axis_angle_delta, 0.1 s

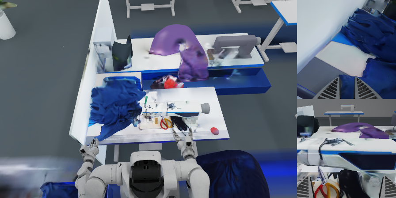R 335 -256 230, 93 0 -37, 0 -100 0, 119. L 360 429 28, 86 6 -51, 28 -88 38, 23. Camera -149 -23 1415, 54 0 -84, -4 -100 -2

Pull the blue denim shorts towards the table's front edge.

right position: 0.0 0.0 0.0
left position: 0.2 0.0 -0.4; rotation: 0.90 -0.14 -0.42 0.2; gripper: 2.2
